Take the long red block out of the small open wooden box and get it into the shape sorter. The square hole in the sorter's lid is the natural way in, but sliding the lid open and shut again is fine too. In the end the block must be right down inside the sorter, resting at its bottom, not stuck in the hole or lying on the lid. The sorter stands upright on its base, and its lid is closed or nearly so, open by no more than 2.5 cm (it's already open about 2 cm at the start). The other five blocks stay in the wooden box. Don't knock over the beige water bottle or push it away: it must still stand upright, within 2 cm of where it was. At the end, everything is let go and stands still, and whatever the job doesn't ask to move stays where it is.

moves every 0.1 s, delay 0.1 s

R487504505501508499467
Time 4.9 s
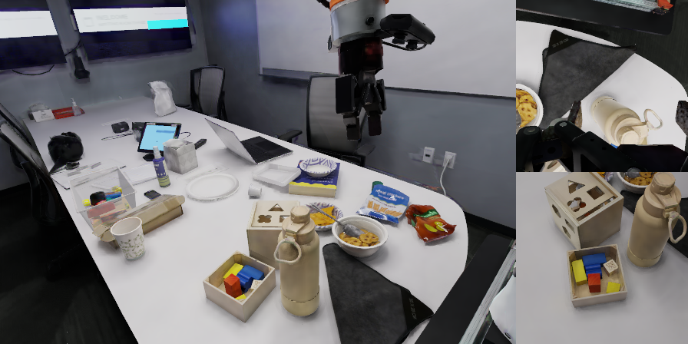C526 R546550373504595469433479429088e622453311

R475507510503516498467
R462511514504520497470
R455513516503521497481
R451514518503520497492
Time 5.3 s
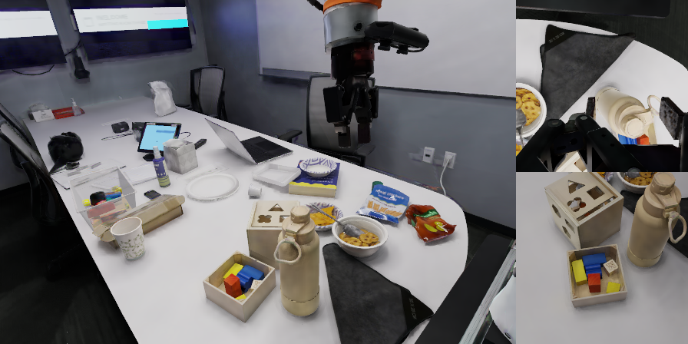C526 R538553375501596472422483439054e619452314

R450515520502520497500
R450516520502520496500
R450516520502519496500
R462511515501514497500
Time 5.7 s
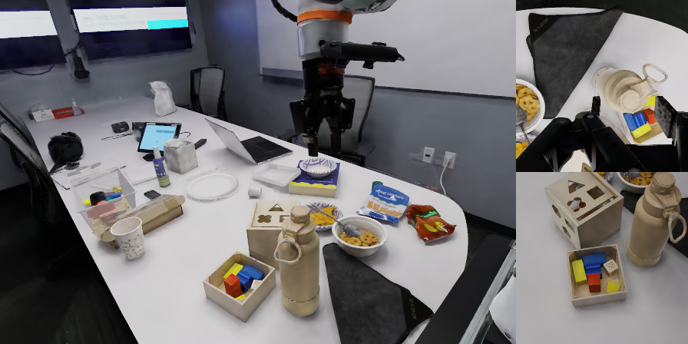C526 R525558380499597476412488454054e610450320

R462513514501514498500
R460515515501516498500
R456517516502518498500
R464514512501514499500
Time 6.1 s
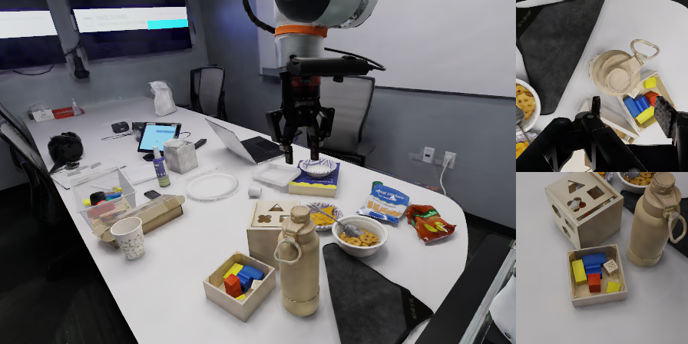C526 R515563383498598479406491467054e602450327

R463517512501514498500
R462519512501516498500
R458523513502518498500
R466518510501513498500
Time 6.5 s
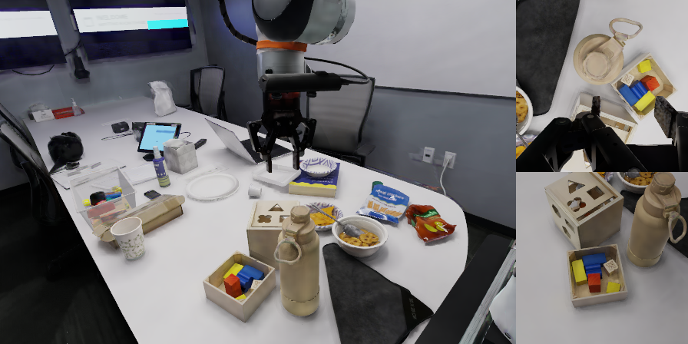C526 R505568386496598481402492481054e594451333

R466522510501513498500
R465525510502515497500
R462529511503517497500
R469523508503513497500
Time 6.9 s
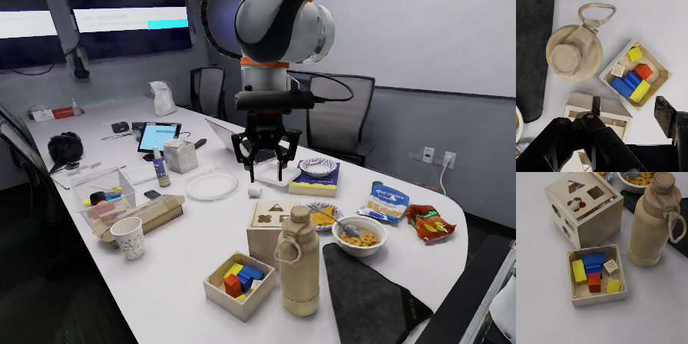C526 R497575388495598483400494495054e587453339

R469526506503513497500
R469529506503514497500
R466534505503516497500
R472527504503512497500
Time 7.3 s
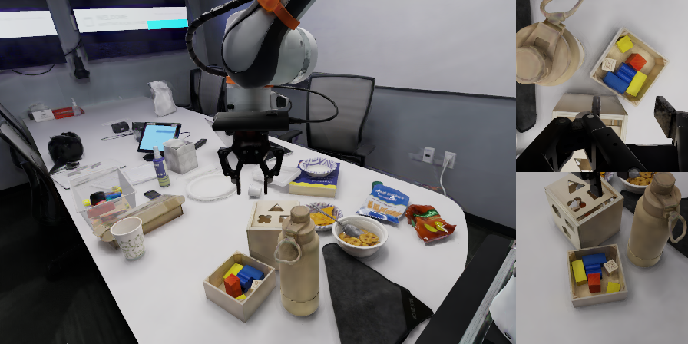C526 R489583389495599486401496509054e580456344

R473531502503513497500
R474534501503515497500
R473539501503517497500
R479531502503513498500
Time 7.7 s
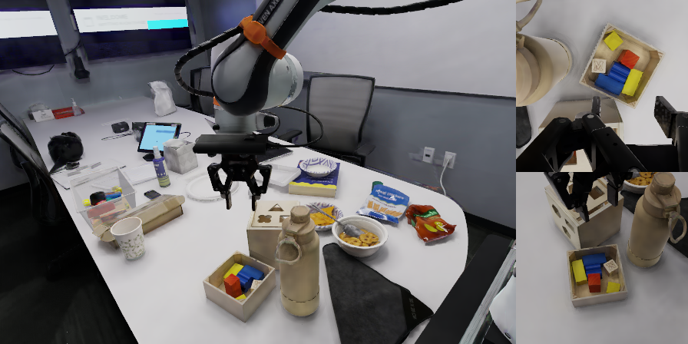C526 R483593387495599489403498523054e572460349

R480534501503513498500
R481537500504514497500
R481542498504516497500
R484533498503513497500
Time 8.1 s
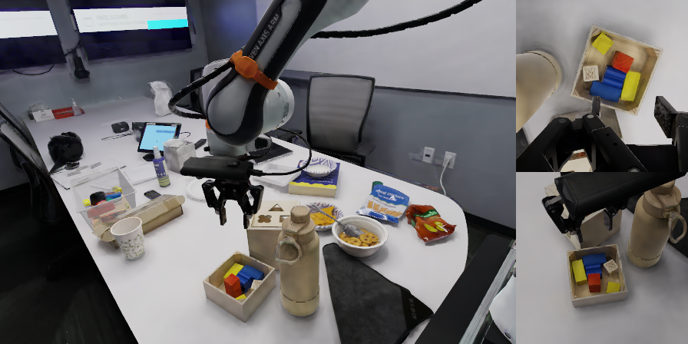C526 R478603386496600492407499536054e565465352

R486534497503513497500
R488532498504513498500
R489531499504513498500
R491528498504512498500
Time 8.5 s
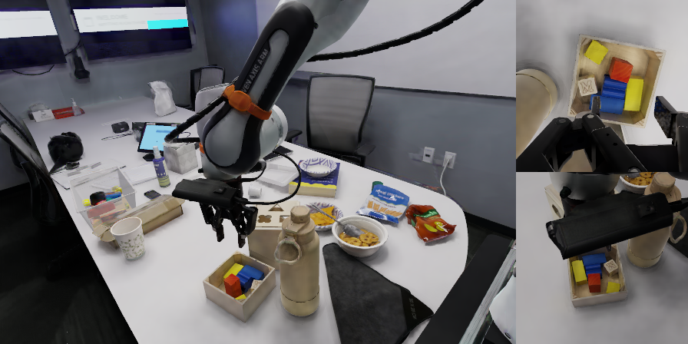C526 R476613383497600494412500548054e558470352

R492521500503509498500
R493517501503509498500
R494514502503509498500
R495512502503509498500
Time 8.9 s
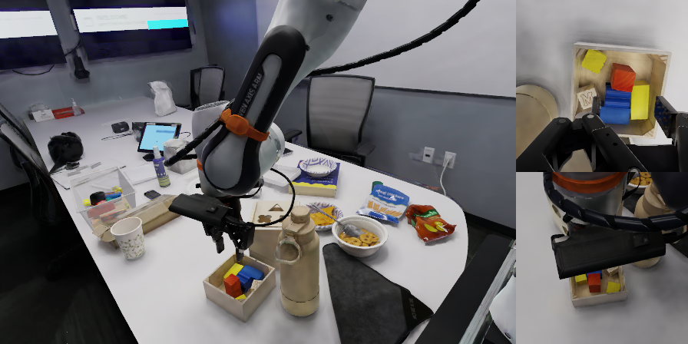C526 R475619382498600496417501556054e554473352

R495512501503508499500
R495511501503507499500
R496511501503507499500
R496511501503507498500
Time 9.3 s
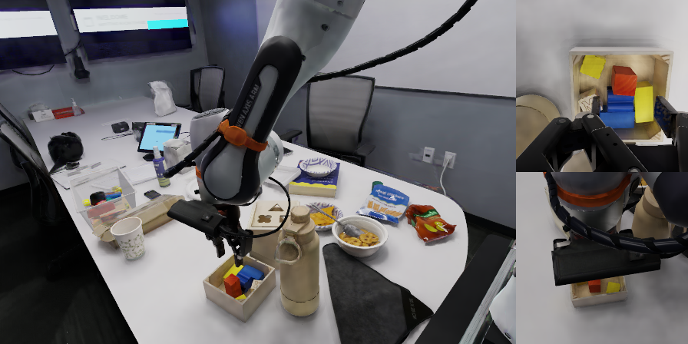C526 R474622381499600497422501562054e552475351

R496509502503506499500
R495506503503504499500
R496504504502502499500
R496502505
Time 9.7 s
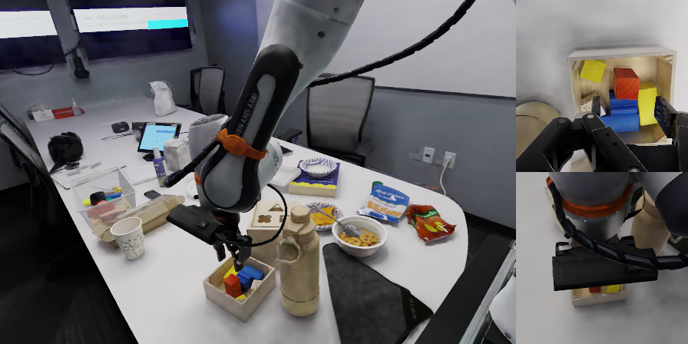C526 R474624380500600498424501565054e550476350

R497502505
R497501504
R498501503
hold
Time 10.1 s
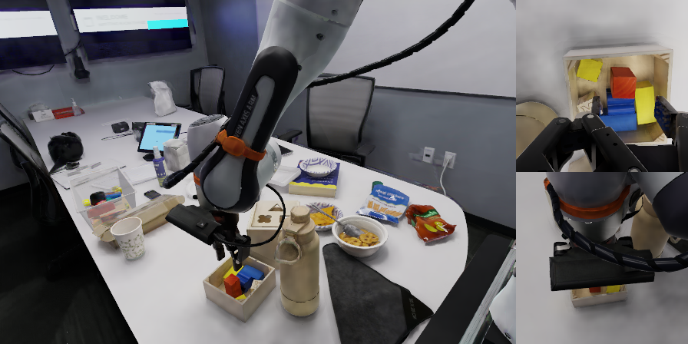C526 R473624382500600499425500566054e549476350

hold
hold
hold
R502500499
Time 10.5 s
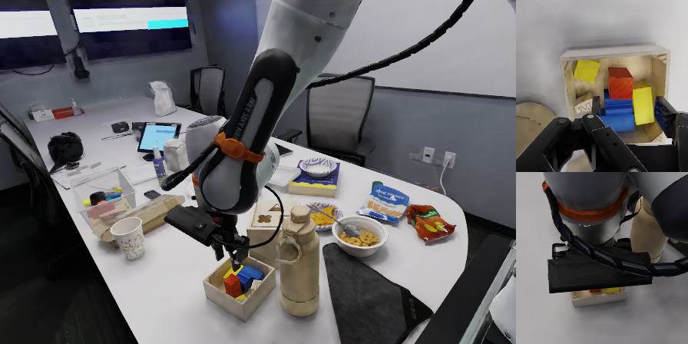C526 R473625382500600500425500566054e549477350

R502499499
R502499499
hold
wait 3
R498509502
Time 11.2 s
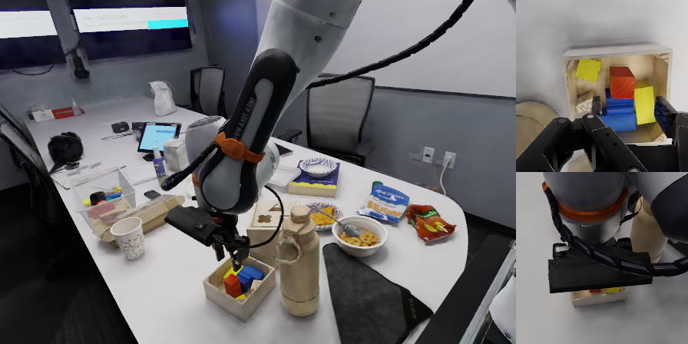C526 R473625382501600499425501566054e548478350

R496519505
R496529505
R495537504500499501500
R495538504
R494536503501499503500
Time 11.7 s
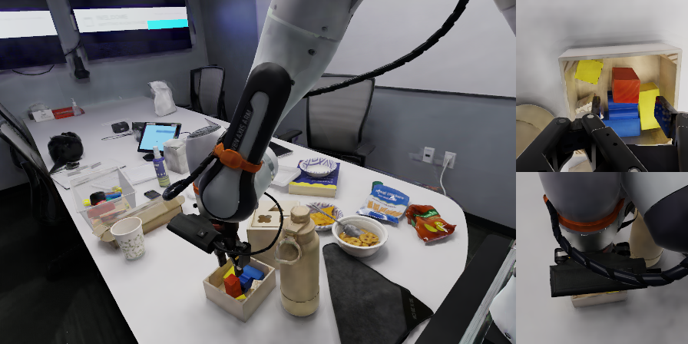C526 R474632382503600499425503566054e546481352

R494529503501499503500
R494523503501499503500
R494517503501499503500
R495513503501499503500
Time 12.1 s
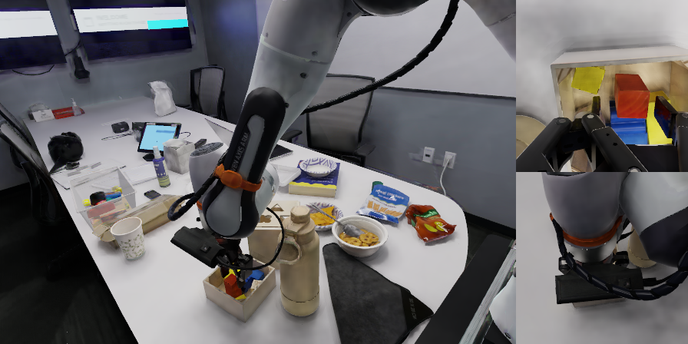C526 R474639382503600499425503566054e542486353

R495510503501499503500
R496508502501499503500
R496507502501499504500
R496506502501499504500
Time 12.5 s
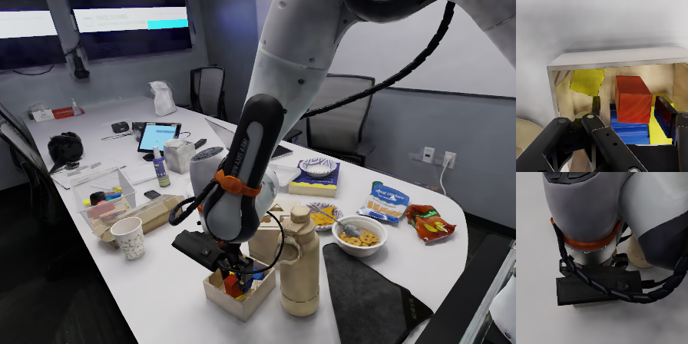C526 R474641382503600499425503566054e541488353

R496505502501499503500
R496504502501499503500
R496504502501499503460
R497504501501499503460
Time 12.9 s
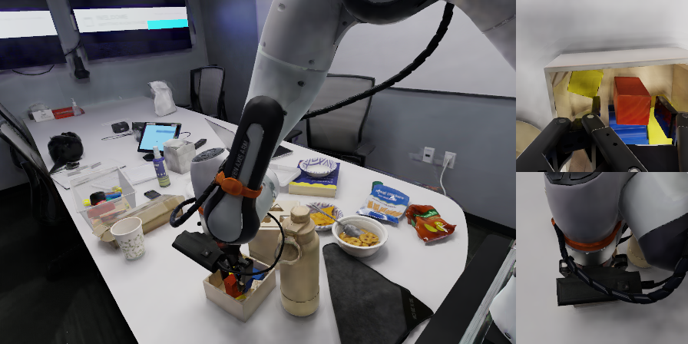C526 R474641382502600499425502566051e541488353

R499503500500499502460
R501502499500499501460
R501500499500499500470
R502500499500500500471
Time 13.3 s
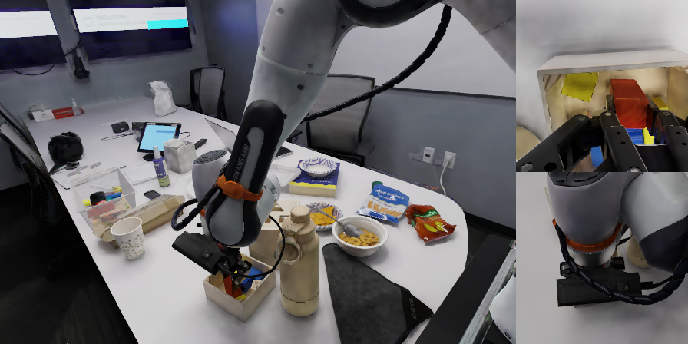C526 R473642383500600500424500565029e541489353

R502500499500500500471
R502500499
R502500499
R502500499
R502500499
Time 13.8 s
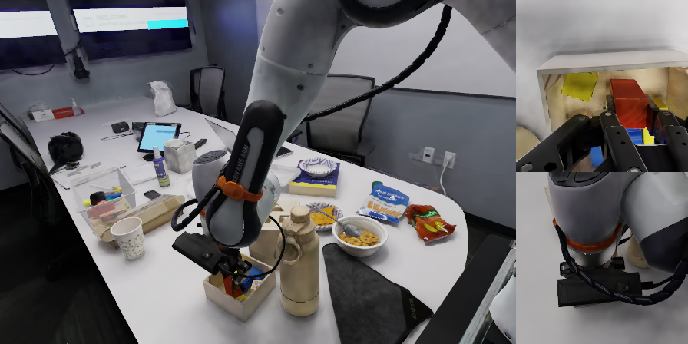C526 R473642383500600500424500565029e541489353

R505491496
R508482494
R508463494
R505444495
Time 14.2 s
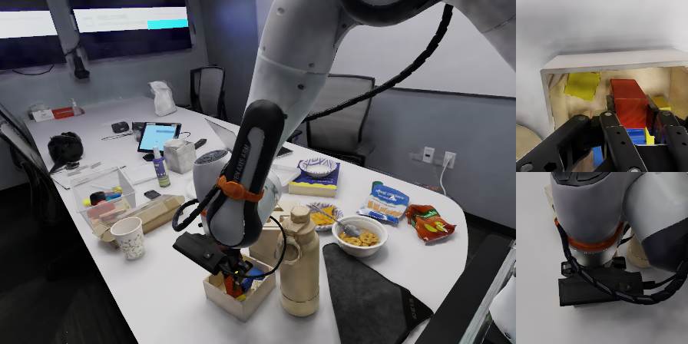C526 R474641382500600500424500565029e542486352

R500427503499504500490
R499418510499508499490
R503416519499516498490
R507419526499522497490
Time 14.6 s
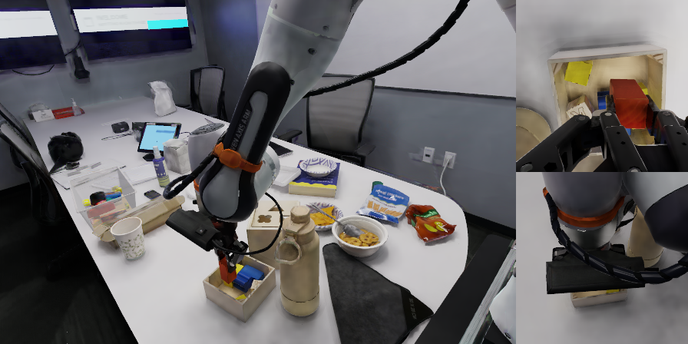C526 R471622385498600501428498569029e549477350

R516427532498526497490
R521434536498528497490
R526447537498526498490
R528458535498524498490
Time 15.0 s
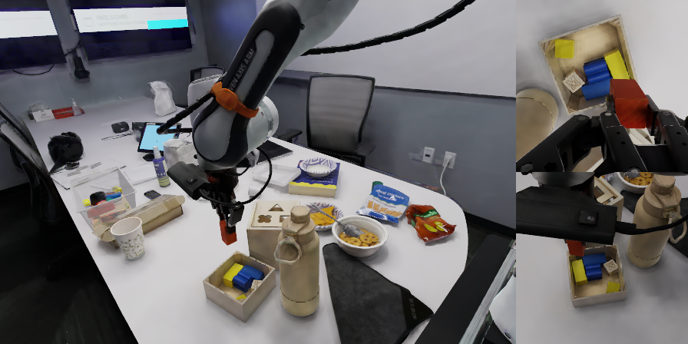C526 R475604397498600501447498585029e557469348

R529467532498522498490
R534476529498522498490
R537481528498521498490
R540484527498521498490
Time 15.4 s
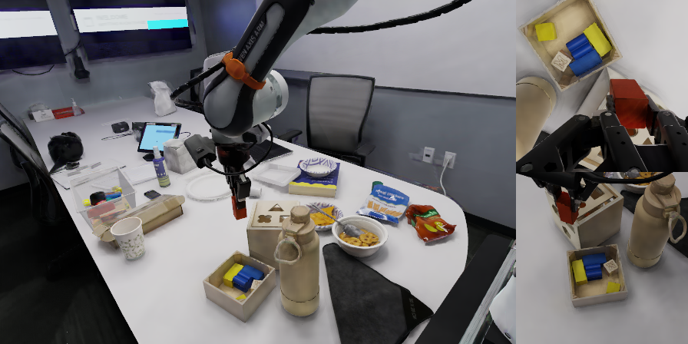C526 R483597409498600502466498594029e562465349

R542490524498521498490
R544494521498521498490
R544498518498520499490
R531497510498515499490
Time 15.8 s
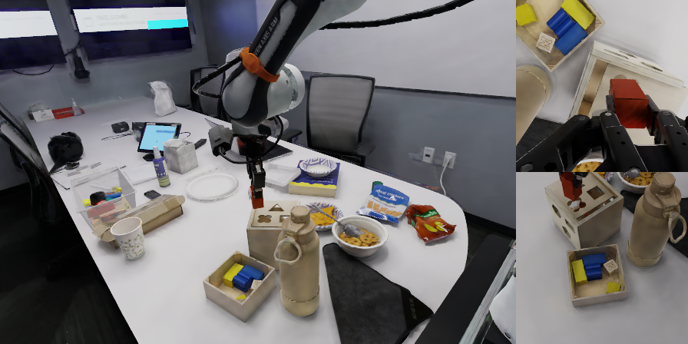C526 R495598417500600501484499599029e566464350

R527500506499515500490
R522502502500515501490
R521504500500515501490
R520504500500514501490
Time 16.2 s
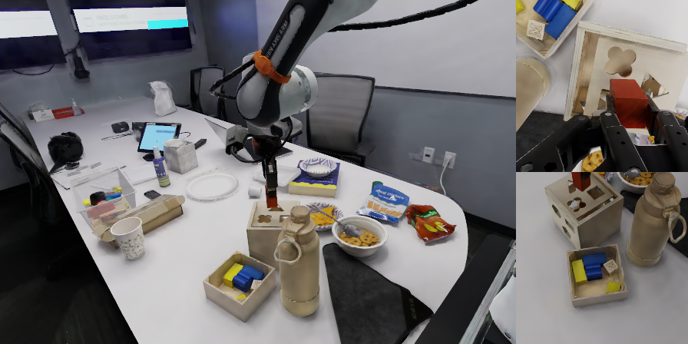C526 R503601419501600500497500600029e567463351

R516501500500511501490
R512499499500509501490
R509498498500508501490
R507498496500508501490
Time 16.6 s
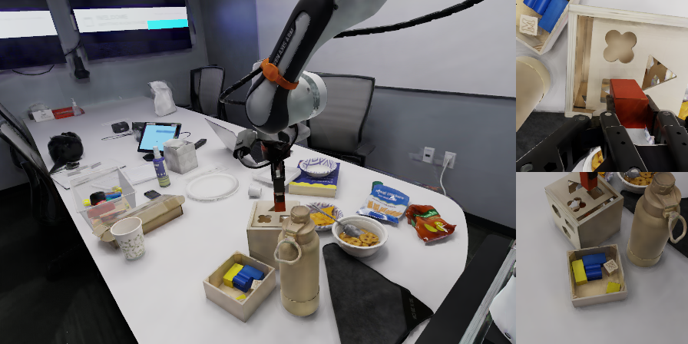C526 R508604419501600500505500600029e567463351

R506498496500507501490
R506498496500507501490
R506498496500507501490
R504496497500506501490
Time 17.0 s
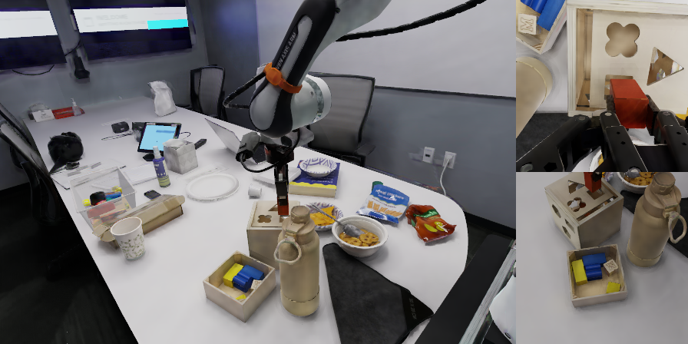C526 R510606418501600499510500600029e567463351

R503494499501505501490
R501493500501503502490
R500492500500503502490
R499491499
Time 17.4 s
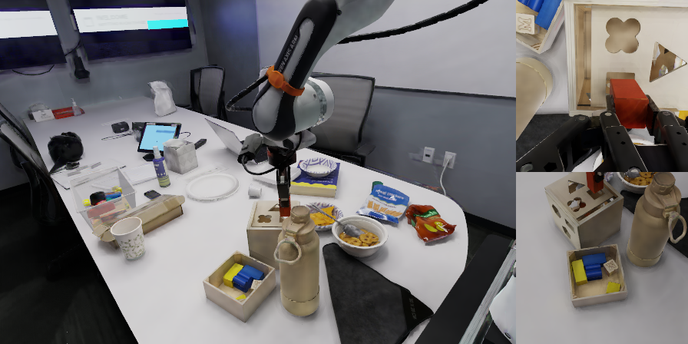C526 R511607418501600500512500599029e568463351

R499491499
R499491500
R500494499
R501497498
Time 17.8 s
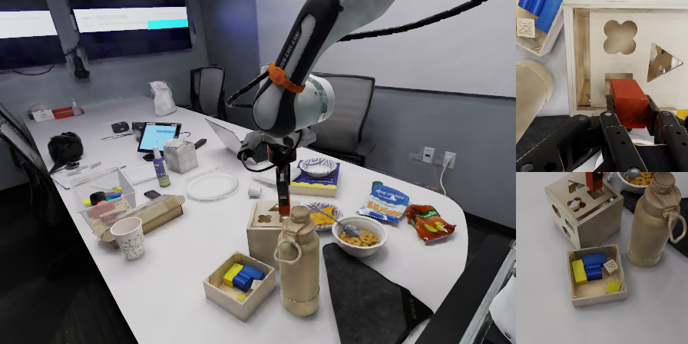C526 R510605418499600500514500599029e569463351

R501500497
R501501498
hold
hold
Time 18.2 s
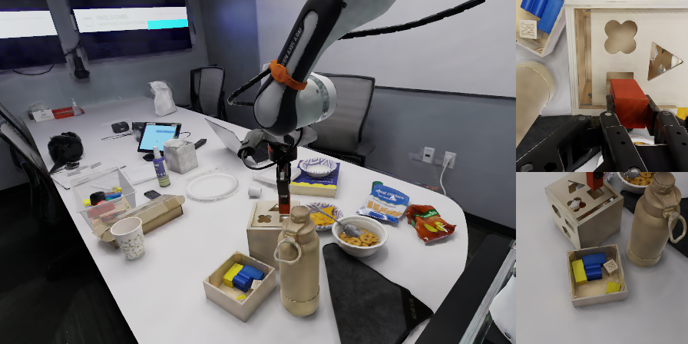C526 R510604417499600500514500599029e569462351

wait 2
R501505501
R501508501500499499490
R500509502
R500512502501498499490
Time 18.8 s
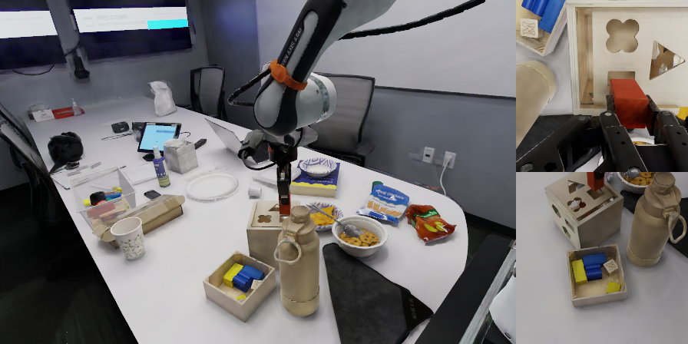C526 R511605417499600499514501599029e569462351

R500514503
R499513503
R499513505
R498512506
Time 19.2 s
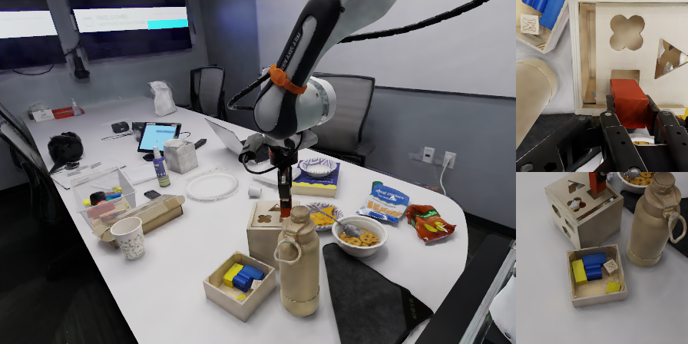C526 R511607416501600498514502599029e568463352

R497510507
R496508507502498501490
R495507507502498501490
R495506508502498501490
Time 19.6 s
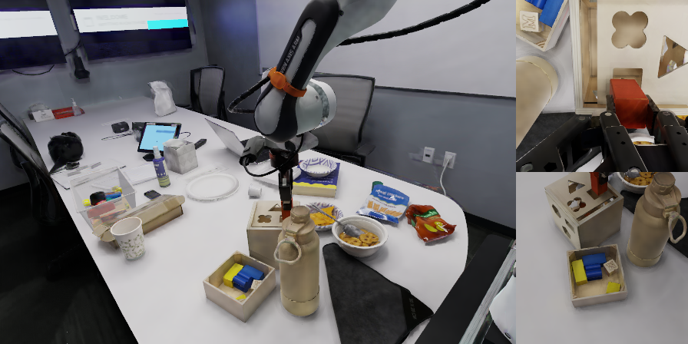C526 R512608415501600498514502599029e568463352

R495506508502498501490
R495506508502498501490
R495506508502498501490
R496504506
R497502504
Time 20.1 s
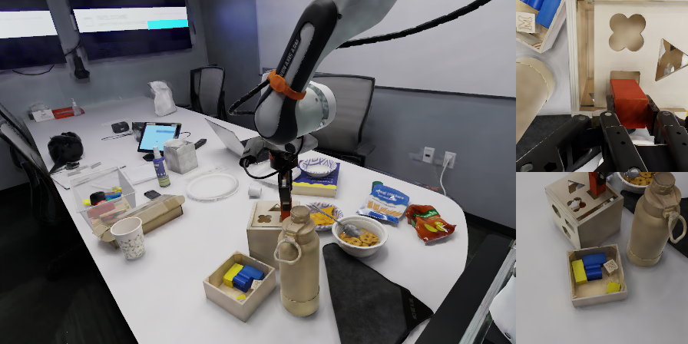C526 R511610417501600500512500599029e567464352

R498501502
hold
hold
hold
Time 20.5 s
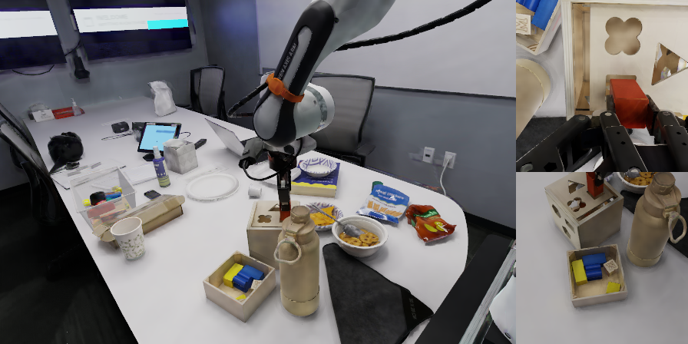C526 R511610418501600500512500599029e566465353

hold
hold
hold
hold
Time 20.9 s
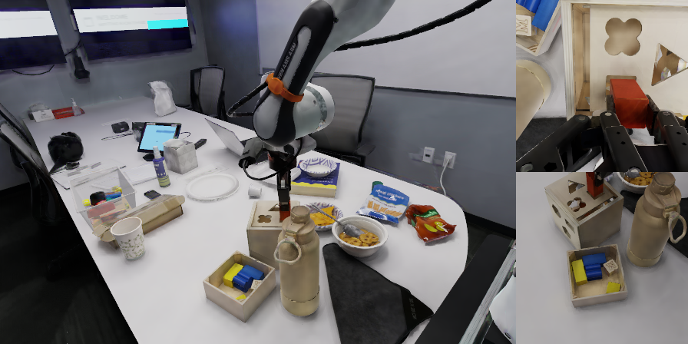C526 R510610418500600500512500599029e566465353

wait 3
R500500499
R500501499
R500503499
R500504499
R500506499
R500508499
R500511500
R500512500
